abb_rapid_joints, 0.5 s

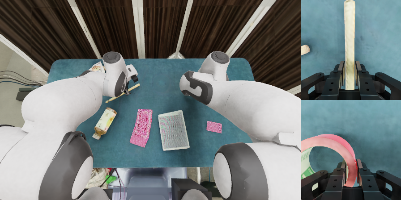R joints 5 25 -8 -120 6 144 37, 585 -275 71, 0 0 -100, -100 -1 0, 14. L joints -16 29 6 -116 -5 145 5, 591 137 49, 0 0 -100, -84 -54 0, 16. Camera 239 -22 846, 35 1 -94, 2 -100 0
T_ROB_R: MoveAbsJ [5.2,24.8,-7.9,-119.7,6.2,144.1,37.5], vmax, fine, tool0;
T_ROB_R: g_MoveTo 13.9;
T_ROB_L: MoveAbsJ [-16.4,29.2,5.6,-116.1,-5.0,145.2,5.1], vmax, fine, tool0;
T_ROB_L: g_MoveTo 15.8;

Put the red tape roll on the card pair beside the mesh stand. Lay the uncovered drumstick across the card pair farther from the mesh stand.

T_ROB_R: MoveAbsJ [5.5,24.3,-8.0,-119.9,5.7,143.8,37.9], vmax, fine, tool0;
T_ROB_R: g_MoveTo 0.4;
T_ROB_L: MoveAbsJ [-16.4,28.8,5.7,-116.3,-4.9,145.0,5.0], vmax, fine, tool0;
T_ROB_L: g_MoveTo 0.0;
